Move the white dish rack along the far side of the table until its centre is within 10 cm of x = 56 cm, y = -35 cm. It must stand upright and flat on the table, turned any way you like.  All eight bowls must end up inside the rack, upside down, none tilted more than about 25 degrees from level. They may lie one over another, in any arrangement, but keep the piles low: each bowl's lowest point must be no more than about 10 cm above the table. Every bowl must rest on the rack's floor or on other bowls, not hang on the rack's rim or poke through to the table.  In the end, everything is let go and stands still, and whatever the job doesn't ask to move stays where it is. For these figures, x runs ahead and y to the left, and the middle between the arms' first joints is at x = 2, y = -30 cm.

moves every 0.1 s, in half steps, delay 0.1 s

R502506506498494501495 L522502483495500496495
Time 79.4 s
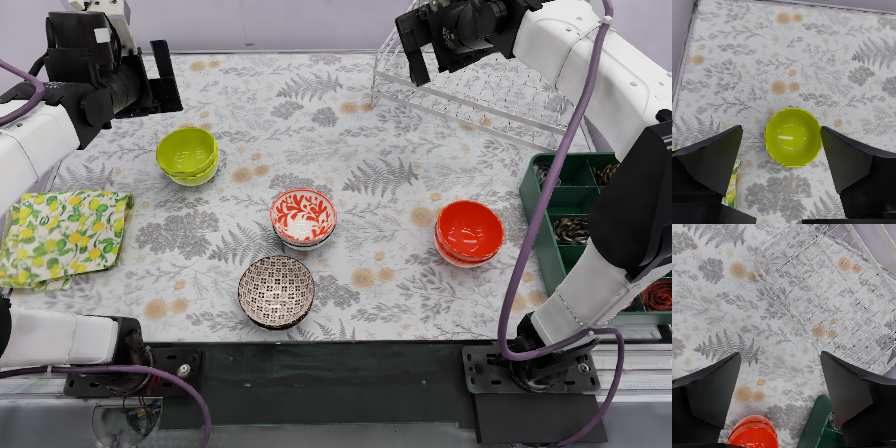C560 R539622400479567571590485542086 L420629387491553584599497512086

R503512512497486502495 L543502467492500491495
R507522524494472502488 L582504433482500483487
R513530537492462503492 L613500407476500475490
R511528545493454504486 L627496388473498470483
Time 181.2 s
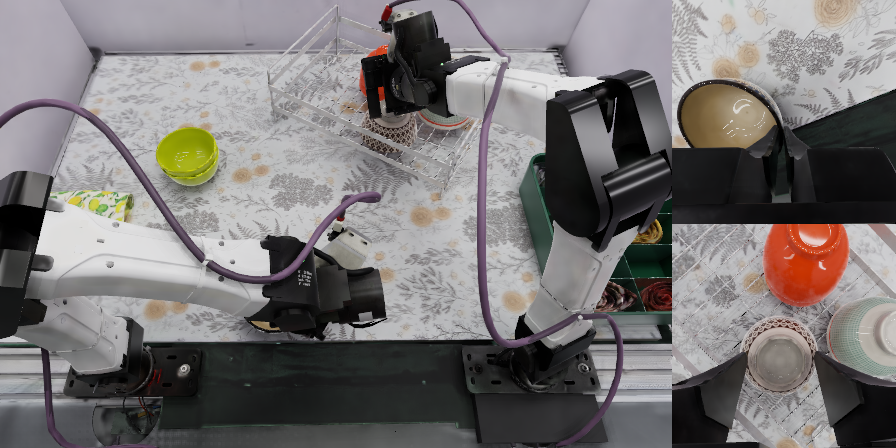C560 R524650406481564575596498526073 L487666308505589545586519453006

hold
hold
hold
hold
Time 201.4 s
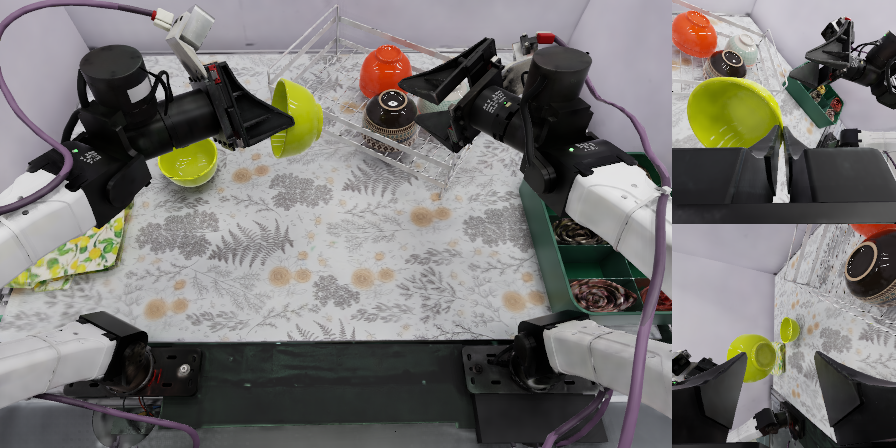C560 R526613370442521578537593502073 L486606355583508554548440436004

R461432466498498583500 L539418472521510449496
R440436475498488562500 L517440486517504467496
R431446486499484542500 L504456492514500478496
R448456501500488524500 L500470493512498485496
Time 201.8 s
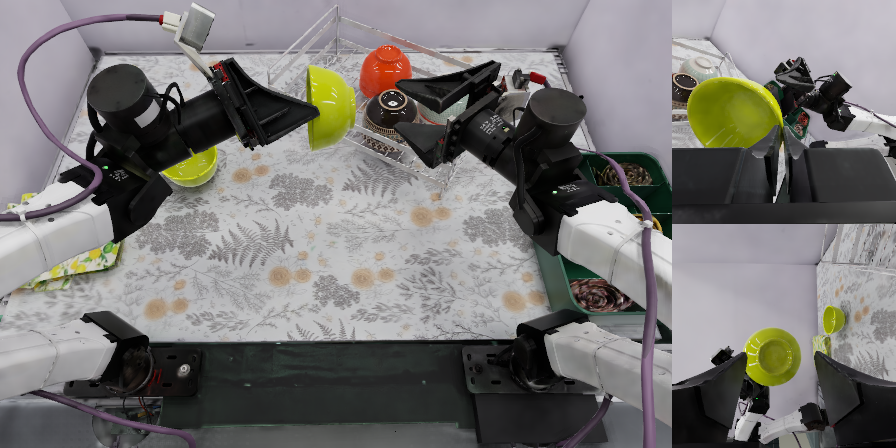C560 R520608364436504576505600499073 L493597351587488549531436430004

R459470511500492514500 L500480493511498491496
R478468514502496511500 L500486493509498492496
R487462516507500510500 L500490493510498493496
R492460517507500510500 L498490494508498494496
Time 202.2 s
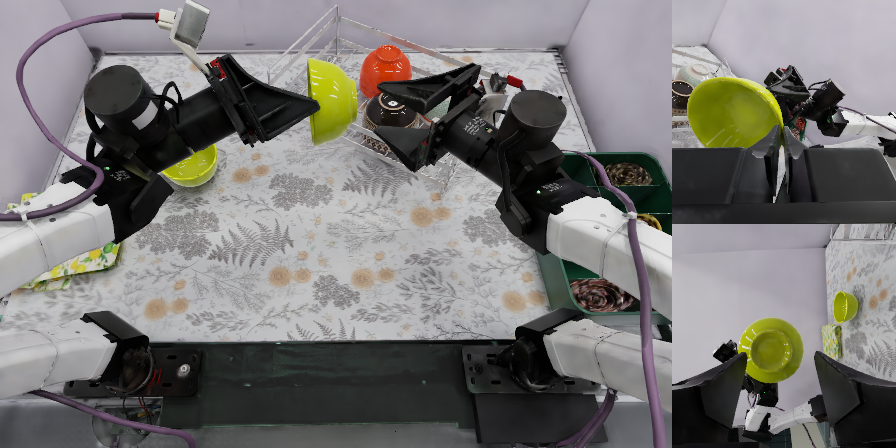C560 R515608362431504573501600496073 L493595351586485549529436429004

R494464516507500510500 L498488497507498496496
R494464516506500508500 L498486497507500496496
R493466514507500507500 L498490497
R494470513506500506500 L498496497
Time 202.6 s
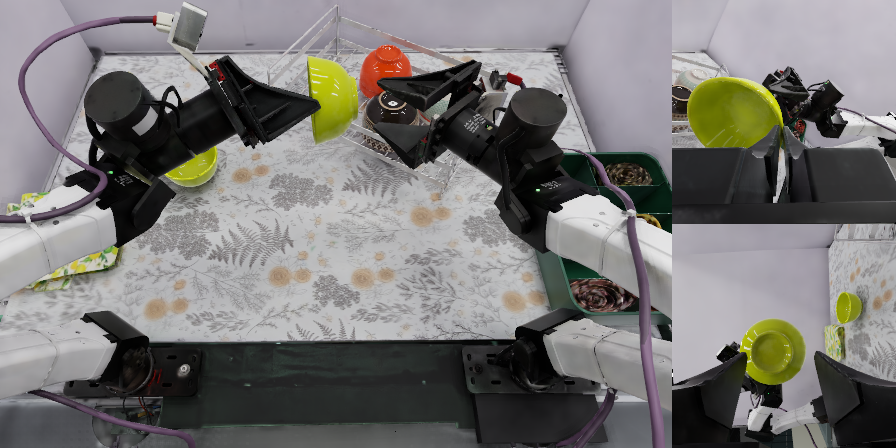C560 R514607363431502573500600497073 L493594351585481549528437427004

R497480507505500504500
R499492503
hold
hold
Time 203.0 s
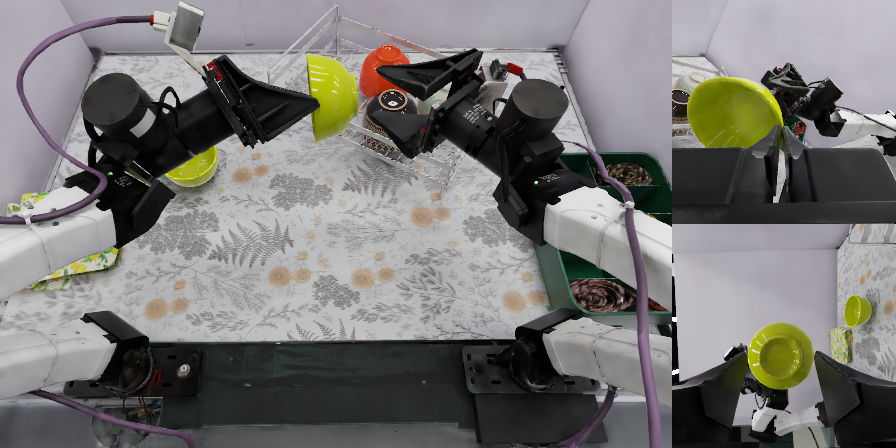C560 R514603364431498573497600500073 L493594350585480549527438427004

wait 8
R477502498496494498500
R456500496495486496500
R449500496495486496500
R455502494496490498500
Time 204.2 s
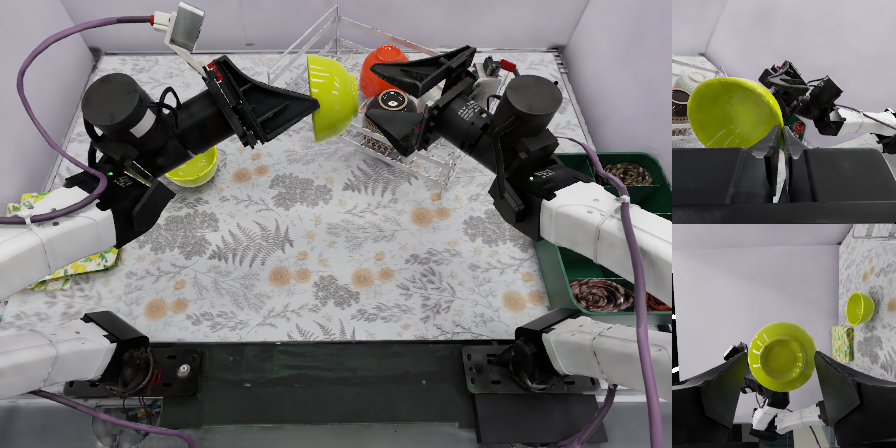C560 R510602364429499570497600499073 L493594350585480548527438427004

R474508493
R488506496
R498502501499502498492
R499500503499502498492
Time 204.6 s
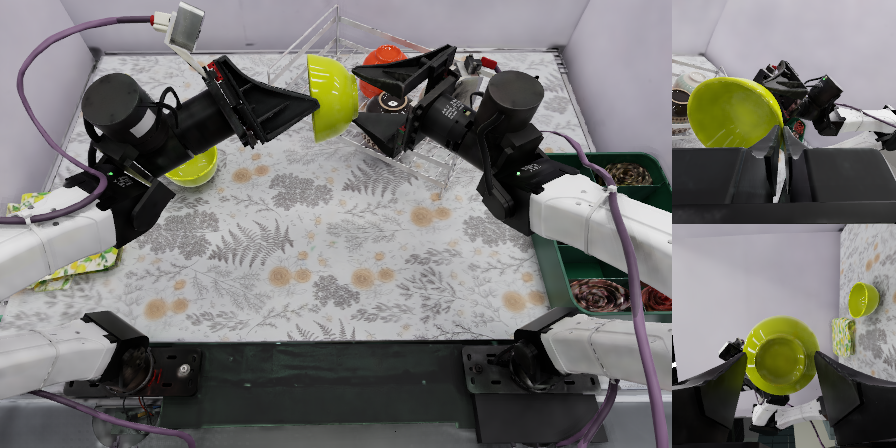C560 R506603363426500568498600498073 L493594350585480548527438427004

R498500501499502498494
hold
hold
hold
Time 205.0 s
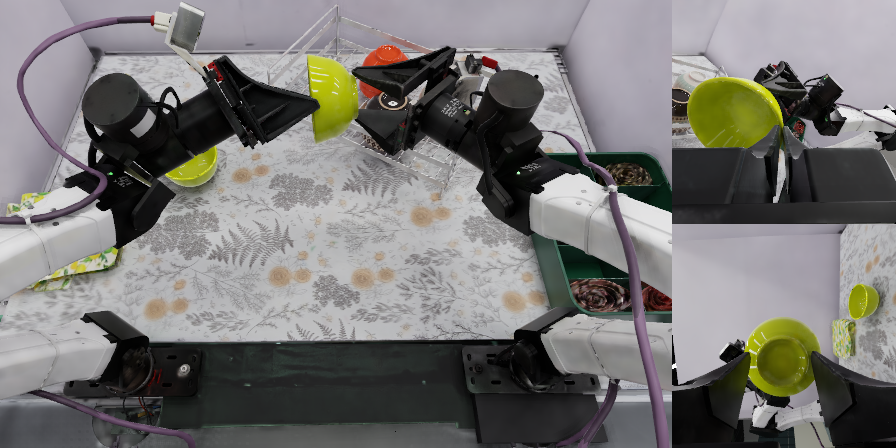C560 R506603364427500568498600498066 L493594350585480548527438427004

R499502498501500497460
R501500497502500499460
R501494497503500501460
R501494497503500501460
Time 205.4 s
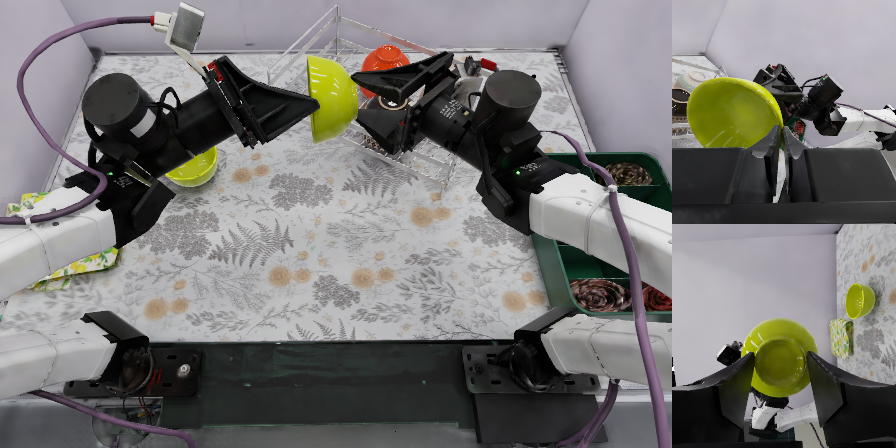C560 R506604364427502569499600496057 L493594350585480549527438427004

R501494497503500501460
R501494497
R501494497
R501494497
R501496497
R501494497
R501496497
R501496497
R501496497
R501496497
hold
L500500500498498501522
L501500502498498501522
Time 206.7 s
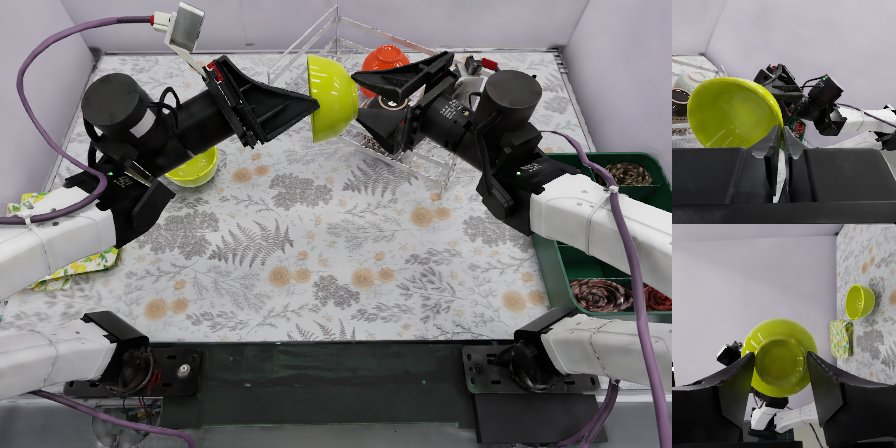C560 R506604364428502569499600497057 L493594350585480548527438427005

L501500502498498501520
hold
R499504503
R499504503
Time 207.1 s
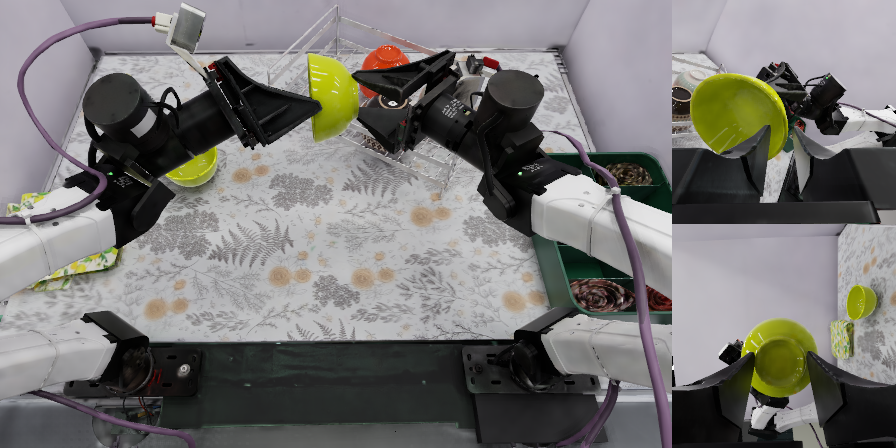C560 R506603363428501569499600498057 L493595350585481549528437427025

R499504503 L500494500
R513506506 L485492496502500499505
R526506507 L473490492502500499505
R529514526503498479490 L443500495501498509511
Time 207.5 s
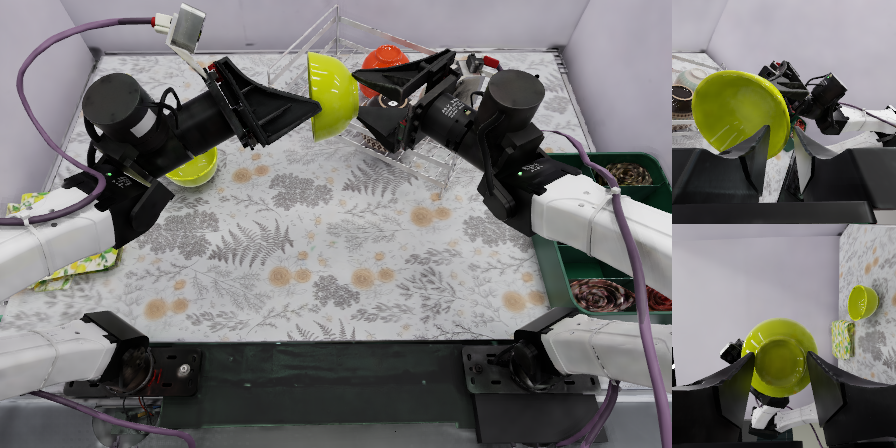C560 R506602363427500569499600498057 L492594350585481549528437428028

R528522546511498459490 L421516497499496520508
R511528560516496438490 L417556512493492543506
R495534568518494426490 L425588524488490561500
R489552570514494416490 L434608535485490575500
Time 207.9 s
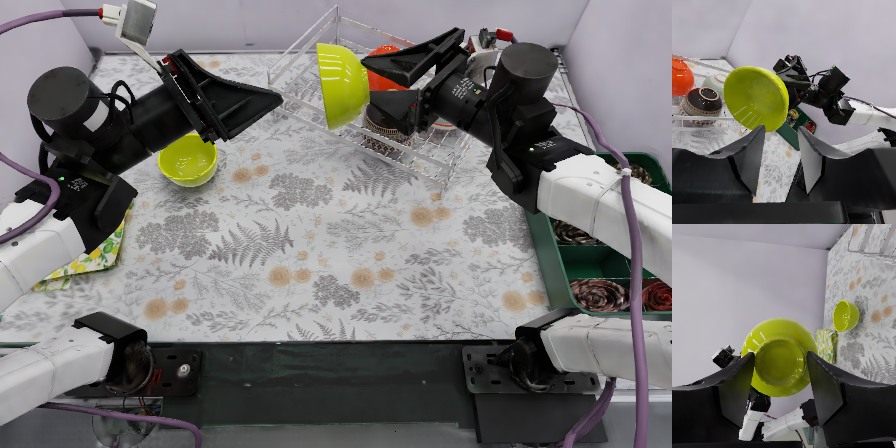C560 R509601370428505569514599507057 L479594352582487556539441429037

R492566570513496412490 L430614540485488582500
R496572570512498407490 L424620541485486585500
R501576569512500407490 L420624539484484588500
R502574568514500406490 L415622542485482589500
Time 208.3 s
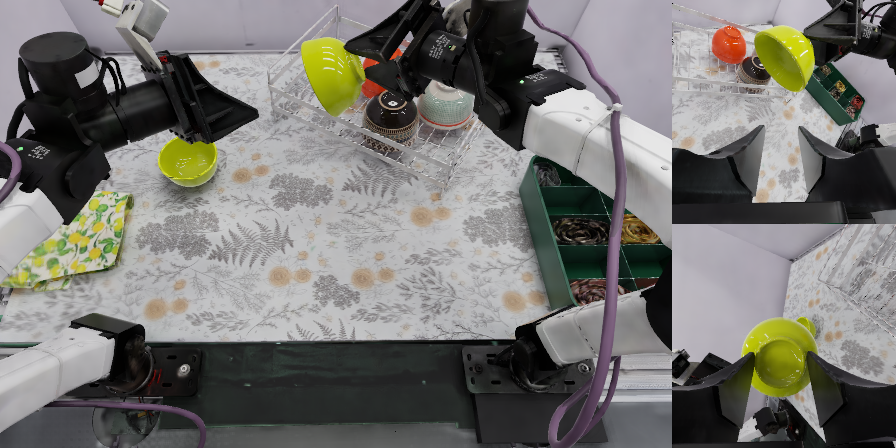C560 R506603382432523569548585519057 L469606358576519562563455437037

R504572567514500406490 L408618545487480588500
R509570567514502406490 L403610549490480589500
R511566567516502405490 L398604549491478588500
R516564567516504405490 L396598550493478589500
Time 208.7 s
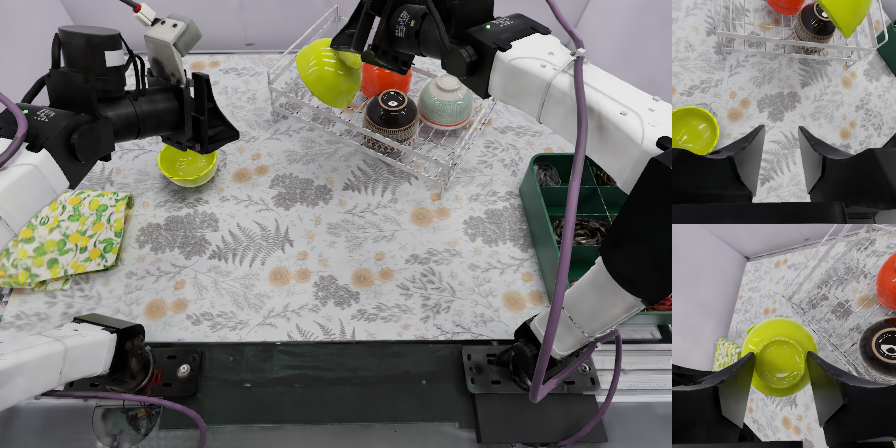C560 R503609394444540572577558528057 L457623364555552566583481447037

R519560567516504405490 L396592553494478588500
R514564575515504411490 L413600549487484578500
R511570582514504413490 L429610545481488568500
R505576579507504435490 L452604537475494548500
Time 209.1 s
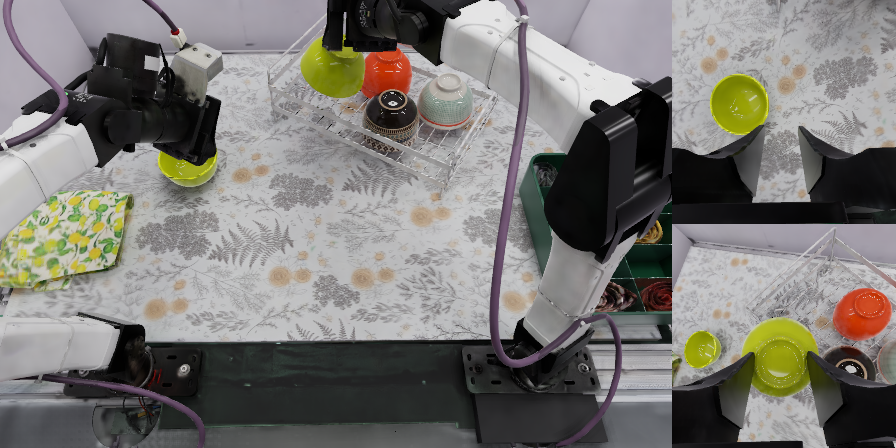C560 R500614406460549577592521534057 L444640370523573564589511455037

R502580571500506454490 L473594528475498534500
R505564547497506471490 L488560522483500518500
R507542532497506481490 L498534518489502509500
R510518515498504487490 L502510518
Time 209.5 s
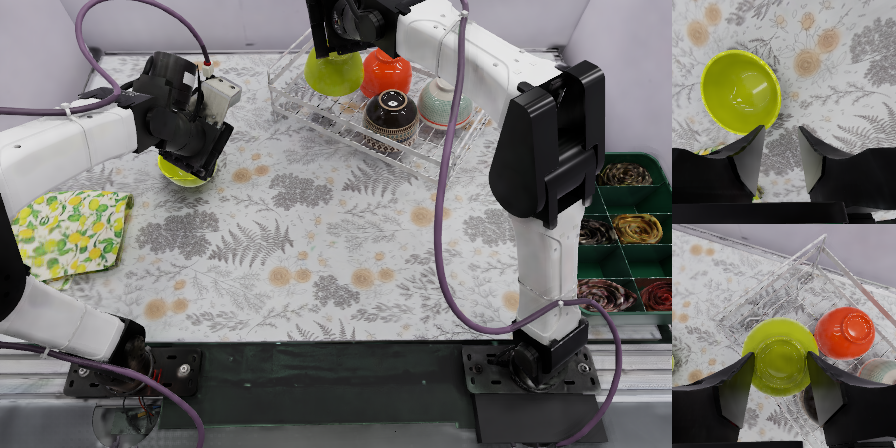C560 R497625417471554579594501534057 L439656372508585552587519455037

R512504507499504491490 L505498518
R513504501497504492490 L504494514
R514508500497506492490 L505496511
R514508500496506493490 L504498509
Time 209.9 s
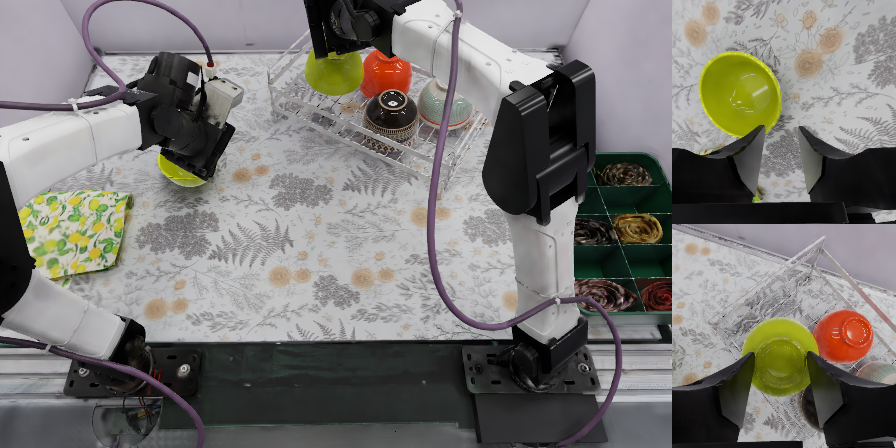C560 R497625418471554579594500534057 L439657373507586551587520454037

R514510500496506493490 L503498508
R512510499496504493490 L503500505
R509514499497502495490
R506514498497502495490
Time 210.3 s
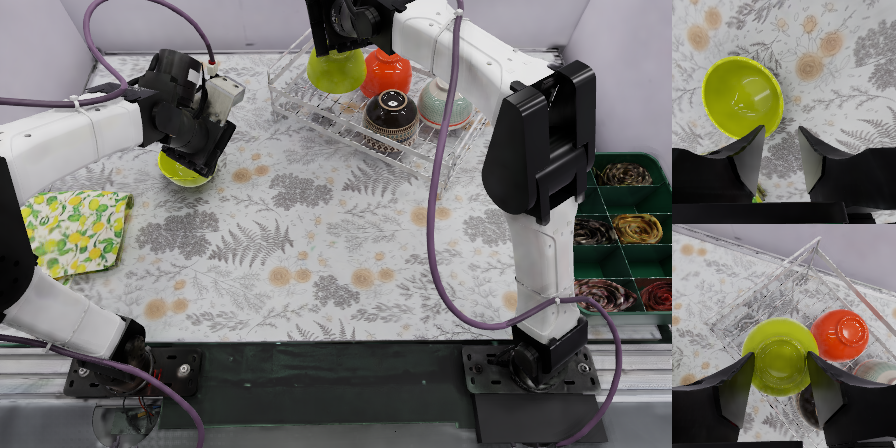C560 R498625418473554580594498533057 L439657374507585552586520454037

R504510499
R502506499
hold
hold
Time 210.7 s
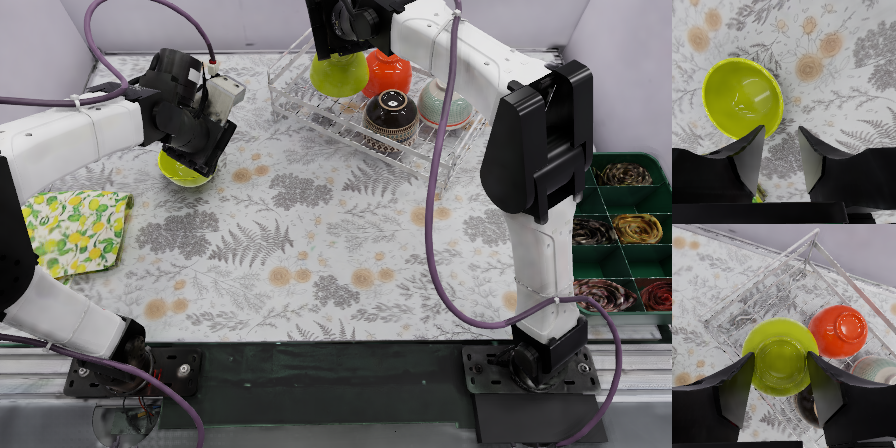C560 R499627418475556579595497532057 L439657374508585552586520454037

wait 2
R496518508494500499490 L499516506496500501500
R491538516489500498490 L497532514488500501500
R486574526481500496490 L498538518488498501500
R486606529472498495490 L497534517488498501500
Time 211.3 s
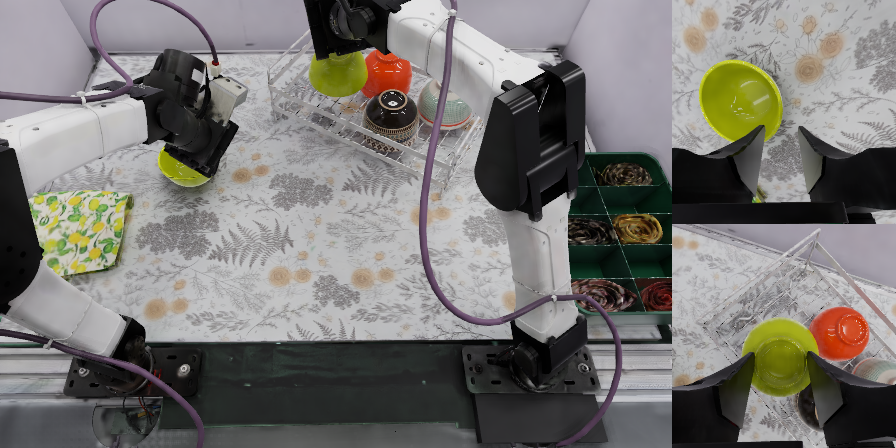C560 R497629420476557578595496532057 L439659375507587549586520453037

R488618518472498495490 L495526511493498500500
R491616508476498497490 L496516512494498499500
R501584497483500500490 L496518512494498499500
R502550499492500506490 L496520512493498500500
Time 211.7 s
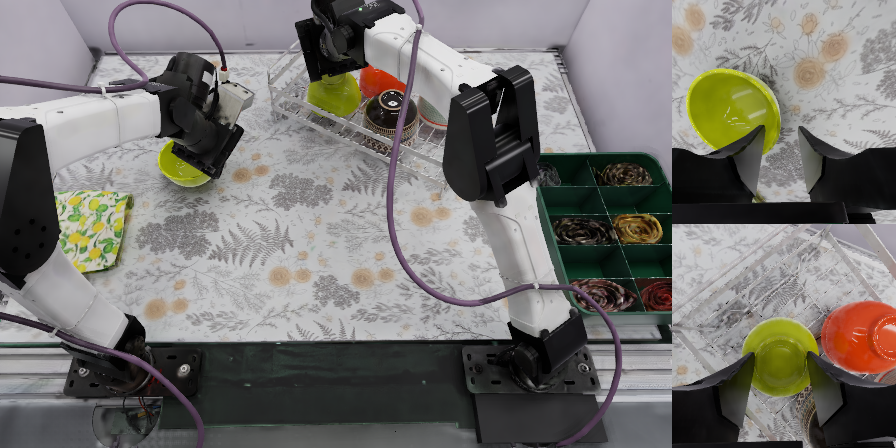C560 R495647423479567571594494534057 L440664377506589545586519452037

R503526498494500506490 L496516508496498501489
R502520499497500507490 L495508503497498499489
R502510499497500507490 L493502500499498498492
R502510499497502507490 L493500500
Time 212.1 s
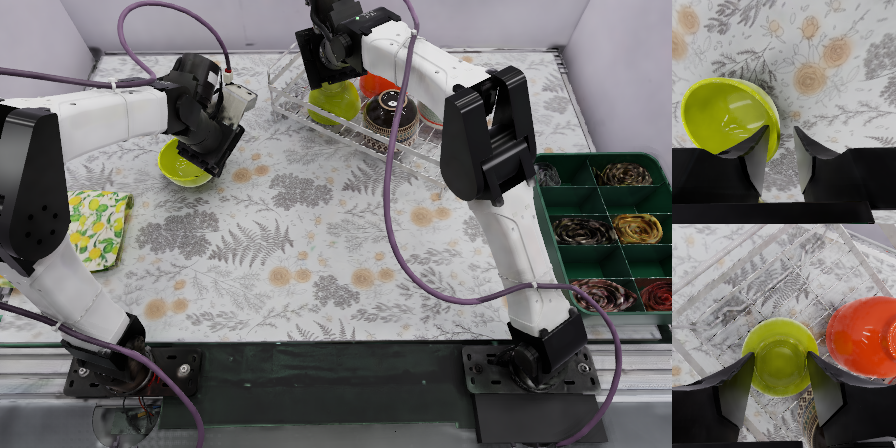C560 R495650423479568570594494534057 L440666378505590543586518451027

R503510498497502507490 L493500500
R503510498497500507490 L493500500
R503510498496500505490 L493500500499498498490
R503508498 L496500501499498498490
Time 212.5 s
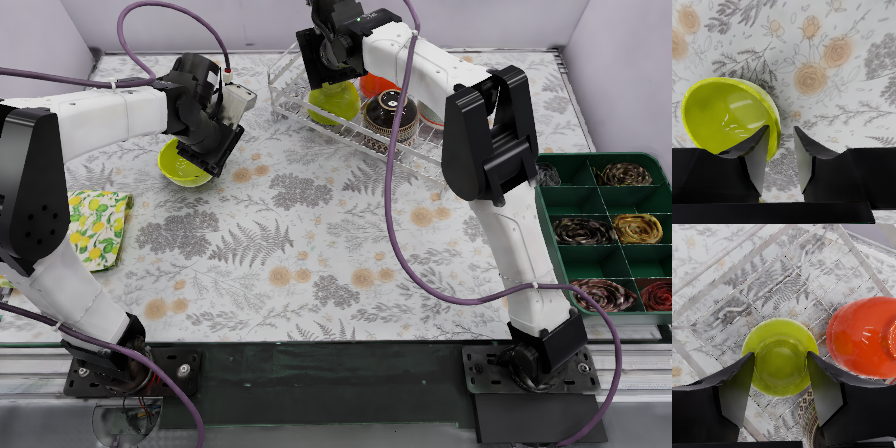C560 R495650423478568570594495534057 L440666378505590543586518452026

R501508497 L499500498499500498493
R499508496
R501508497
R502508496
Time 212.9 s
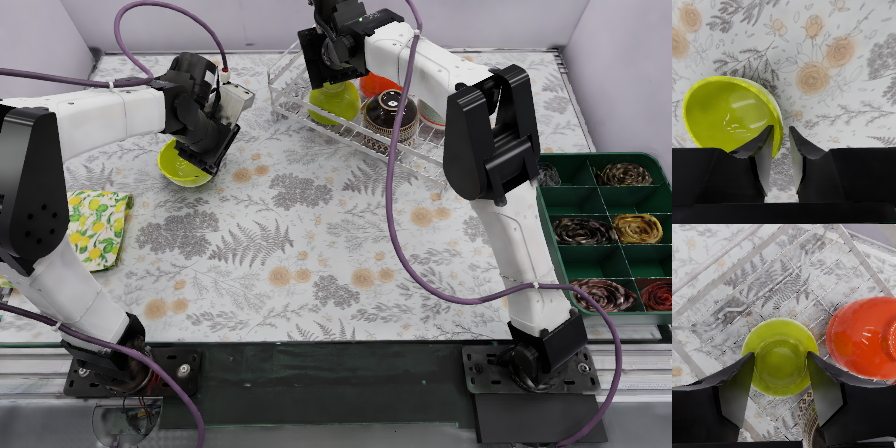C560 R495650423477568570594496534057 L439666379506590543586517452018

R502508496497502499518 L500500500500500500482
R502508496497502499518 L499500498500500500482
R501506497497502499517 L500498500500500500490
L499500498500500500495
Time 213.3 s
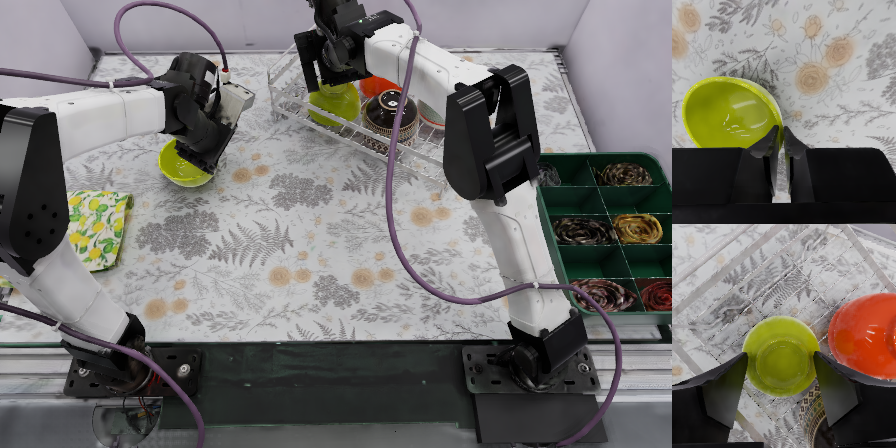C560 R495652423477569569594498533073 L439666379506590543586517452005

R499494503 L499500498500500500495
R499494503 L500500500500500500495
R499494503
R499494503
R499494503
R499496503
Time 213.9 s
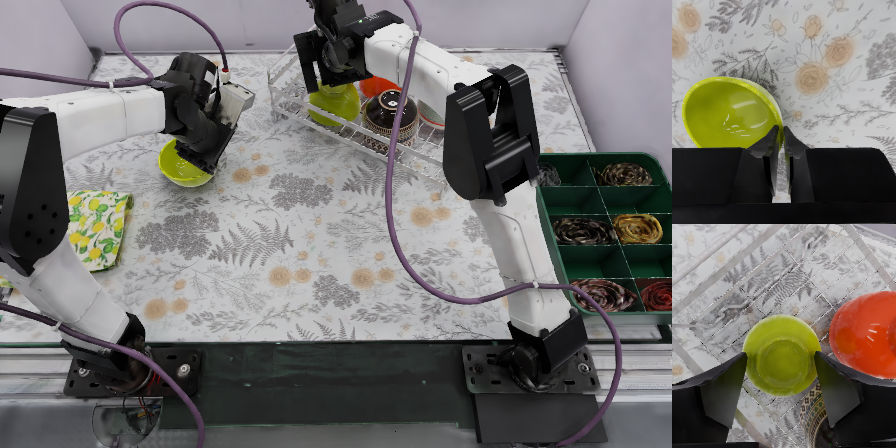C560 R495652423477569569594498533073 L439666379506590543586517452005

hold
hold
hold
R504474495 L500480500506500498495
R508448490503500501500 L500460500513500498495
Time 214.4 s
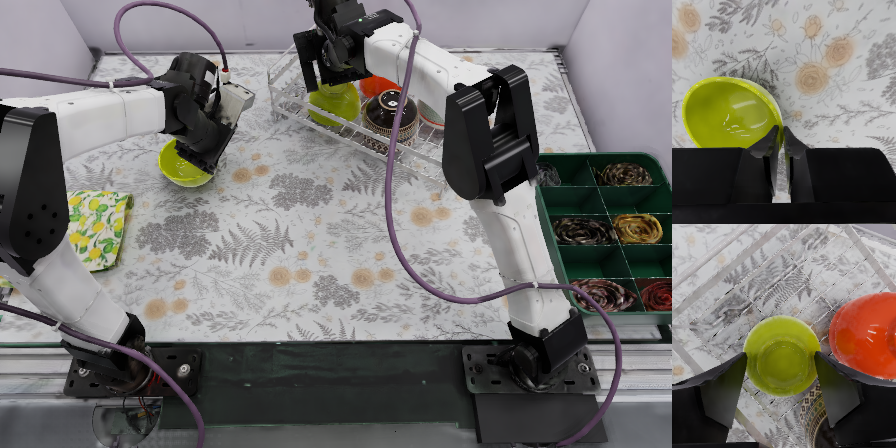C560 R495651423477569569594498533073 L439666379506590543586517452005

R521406467508500502500 L498414501526500495495
R534370443512500504500 L499372503539500490495
R548340417516502516500 L508344497547500483495
R553314407518504531500 L518340491548502475495
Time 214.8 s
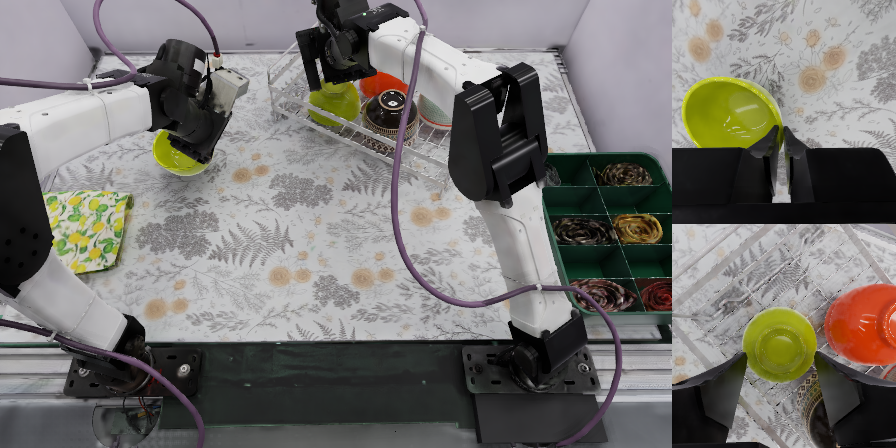C560 R498646418478570568594497533073 L440654379509585553587520454005

R549344412515508550500 L546372472533506459495
R538388424508512569500 L570400458520512443495
R530436434497512579500 L591424449509518431495
R523460437494512584500 L604432443505522425495
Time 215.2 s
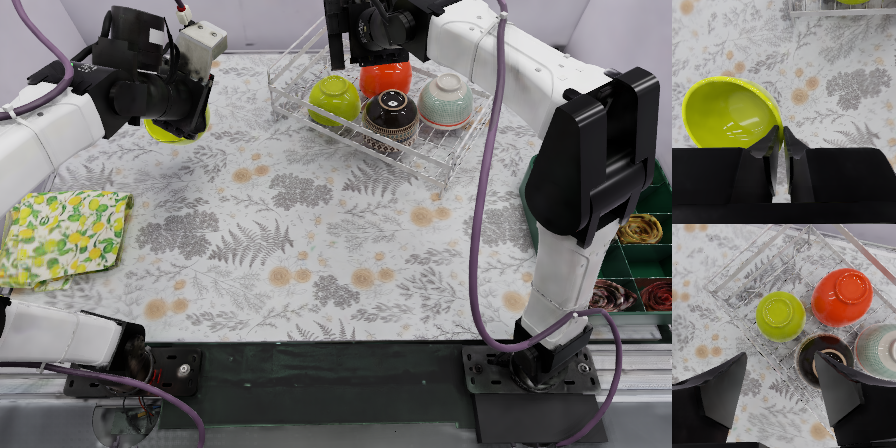C560 R507624404469561573595514528073 L445632376525569568588512454005

R511454435494510588500 L610434441504524420495
R506436431498508590500 L613426446508524418495
R506418431503508594500 L618414450511524416495
R509412431505508593500 L619404451514524413495
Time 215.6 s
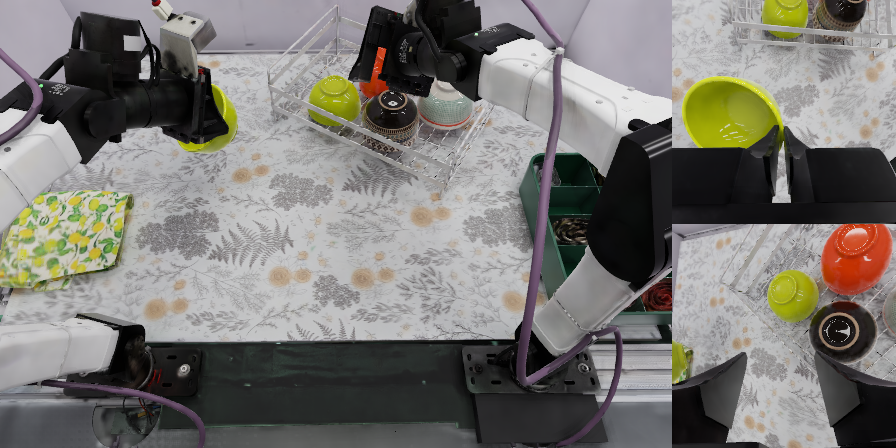C560 R513625394457554572587547517073 L458624367552555565583482448005

R511418430503508594500 L624396448516528412495
R513422429502508593500 L621392447516528412495
R514426428501506591500 L618386450517528411495
R518426426501506591500 L614380447517526411495
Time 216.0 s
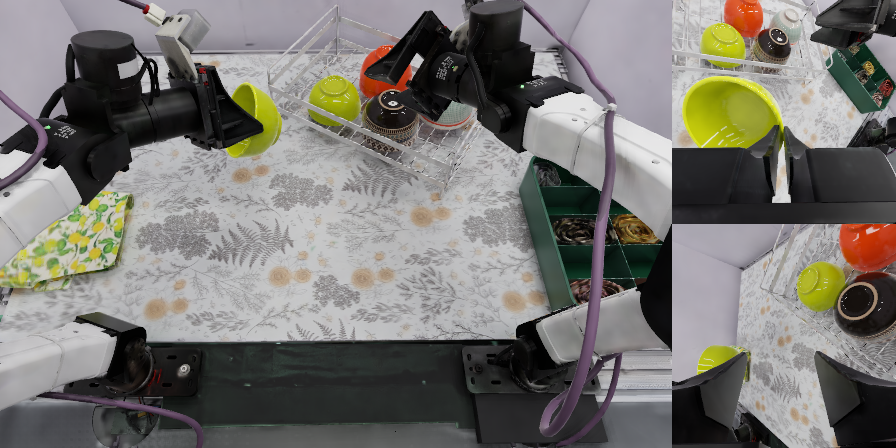C560 R518618384446536576562578508073 L474614360574530560566455440005

R520424426501506591500 L602382451518522416495
R524426424501506591500 L590380451520520419495
R510428421499502588500 L563394465520512433495
R494430420498496583500 L542414479516506446495
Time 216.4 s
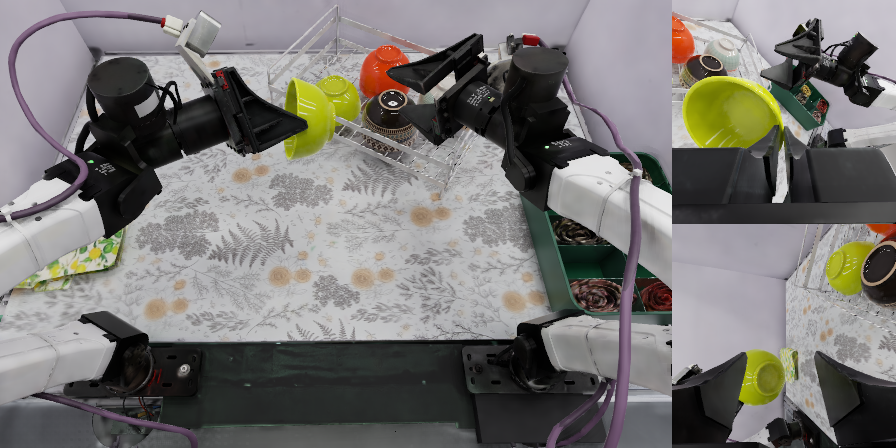C560 R522612374442516580528596501073 L490604352587500550540438432005

R465442437498486562500 L519438492512500463495
R442456452498478540500 L505456497509498474495
R441470470501478523500 L501472497508496483495
R455484480502484513500 L501482497506496487495
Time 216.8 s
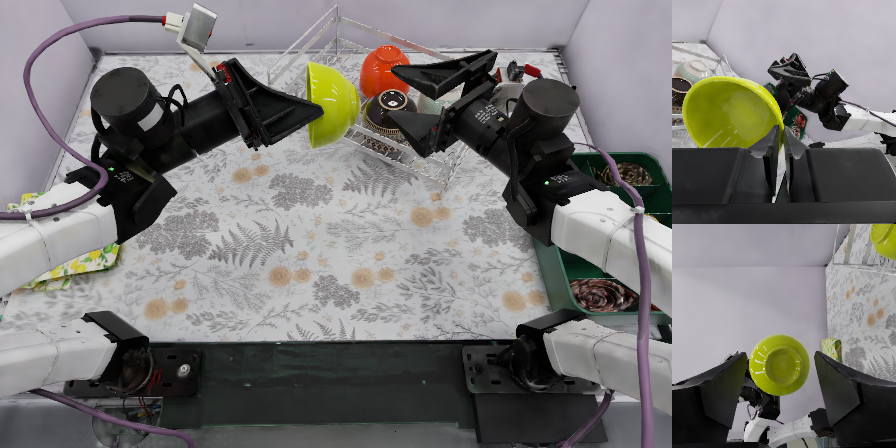C560 R518606367436502577501600498073 L494596350587486548529436429005

R475480488504490509500 L502488499505496489495
R487472487508494509500 L501490497506498491495
R493468490510496508500 L501492497506498491495
R493470490510496508500 L500490500506498494495
